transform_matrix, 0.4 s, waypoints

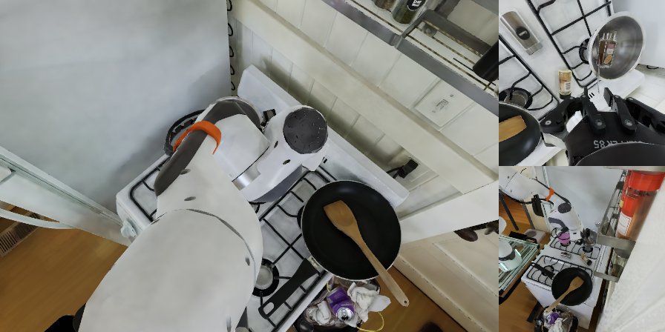R 555 248 177, 24 33 -91, 44 80 41, 37. Camera 258 48 879, 28 25 -93, 70 -72 1
matrix: -0.862 0.444 0.244 0.555 0.505 0.796 0.334 0.248 -0.046 0.411 -0.910 0.177; gripper: 0.037

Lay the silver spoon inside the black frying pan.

matrix: -0.841 0.469 0.269 0.577 0.538 0.771 0.340 0.269 -0.048 0.431 -0.901 0.171; gripper: 0.036
